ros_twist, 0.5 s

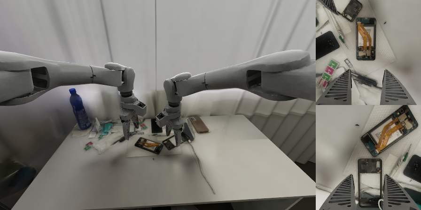R 407 -77 37, 2 -5 -100, 87 49 -1, 85. L 429 155 78, 0 0 -100, -91 42 0, 90. Base. Camera -115 22 588, 85 -2 -52, -2 -100 0

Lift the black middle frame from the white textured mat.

right_twist: {linear: {x: 0.009, y: 0.006, z: -0.011}, angular: {x: 0.00, y: -0.03, z: 0.01}}
right_gripper: {position: 0.084}
left_twist: {linear: {x: 0.000, y: 0.000, z: 0.000}, angular: {x: 0.00, y: 0.00, z: 0.00}}
left_gripper: {position: 0.090}
cmd_vel: {linear: {x: 0.000, y: 0.000}, angular: {z: 0.000}}
